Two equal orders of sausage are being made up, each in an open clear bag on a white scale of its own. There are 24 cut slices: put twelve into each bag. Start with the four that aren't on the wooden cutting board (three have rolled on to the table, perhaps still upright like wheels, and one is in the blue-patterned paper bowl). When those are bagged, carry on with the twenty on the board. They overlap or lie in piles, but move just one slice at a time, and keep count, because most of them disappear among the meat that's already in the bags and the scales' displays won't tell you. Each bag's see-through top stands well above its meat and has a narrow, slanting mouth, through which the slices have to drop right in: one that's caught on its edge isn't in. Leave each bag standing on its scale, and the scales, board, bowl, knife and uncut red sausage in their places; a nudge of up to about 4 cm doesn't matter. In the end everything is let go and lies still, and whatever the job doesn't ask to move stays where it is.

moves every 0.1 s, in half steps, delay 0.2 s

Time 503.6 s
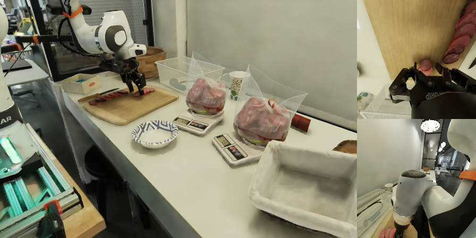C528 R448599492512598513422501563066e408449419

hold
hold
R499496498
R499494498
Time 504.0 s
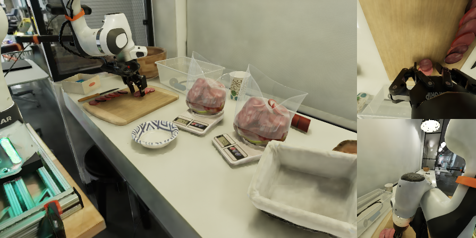C528 R449601493513598514422501563066e409451420

R499496498
R496496498
R496496498
R496496498
R496496498
R496496498
R496496498
R496496498
R498496497
R498498497
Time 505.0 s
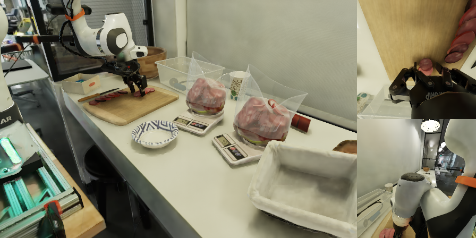C528 R449601494513598515423501563066e409451420

R499498496
R498500494
R498500494
R498500494
R499500496
hold
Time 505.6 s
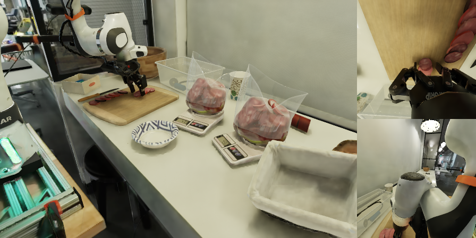C528 R449601494513598515423500563066e409451420

hold
hold
R500500500500500500460
R500500500500500500460
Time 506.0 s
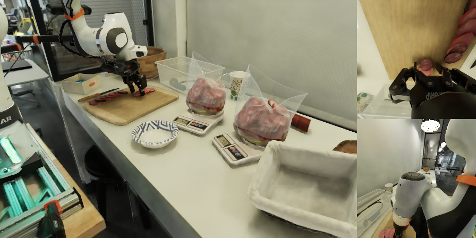C528 R449601493512598515423500563066e409450420

R500484500500500500460
R500466500500500500460
R511432492500500500460
R523402481498500501460
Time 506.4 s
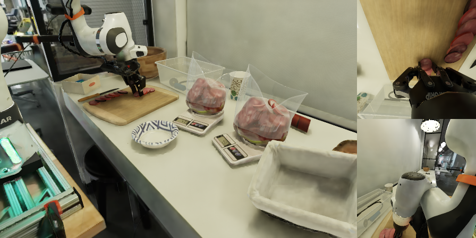C528 R449600493512598515422500563042e409450419

R545396463498502501460
R563402451
R557428450
R544454459
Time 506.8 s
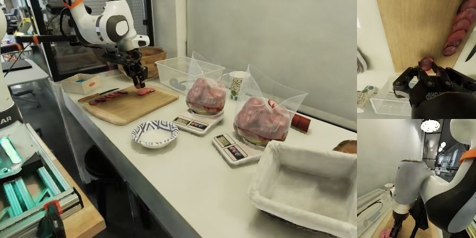C528 R454588492512598514423500563041e408444412

R520480476
R501496492
R493502500
R495504503
